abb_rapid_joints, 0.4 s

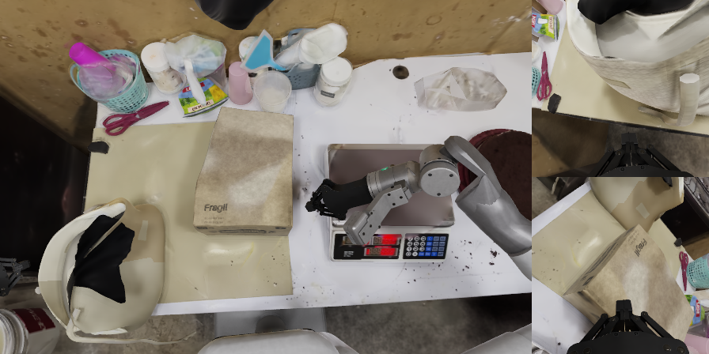R joints 86 73 -86 -113 34 -18 59, 325 -94 285, -5 79 -61, 67 48 57, 0. L joints -55 110 88 -71 -56 -54 -70, 259 553 182, 46 -60 -65, -88 -22 -42, 0. Camera 174 8 975, 31 -2 -95, -7 -100 0
T_ROB_R: MoveAbsJ [86.2,72.8,-85.8,-113.4,34.4,-17.7,59.2], vmax, fine, tool0;
T_ROB_R: g_MoveTo 0.0;
T_ROB_L: MoveAbsJ [-55.1,109.7,88.3,-70.7,-56.0,-54.4,-70.1], vmax, fine, tool0;
T_ROB_L: g_MoveTo 0.0;

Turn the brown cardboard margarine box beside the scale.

T_ROB_R: MoveAbsJ [65.6,66.7,-91.3,-94.9,54.8,2.4,59.2], vmax, fine, tool0;
